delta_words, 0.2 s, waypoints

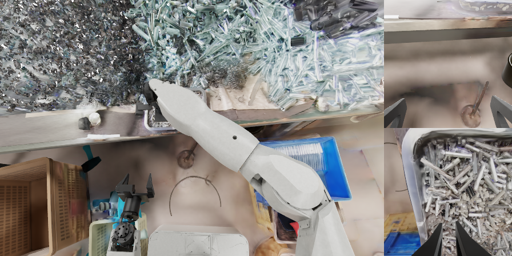R -115 750 273, 1 100 0, -4 0 100, 14. L -234 823 46, 3 40 92, 100 -3 -2, 89. Camera 1378, -3 96 29, 100 3 0

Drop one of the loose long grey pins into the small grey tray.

R left 3 down 3 near 2 tipaway 0 open 1 L right 2 up 1 away 1
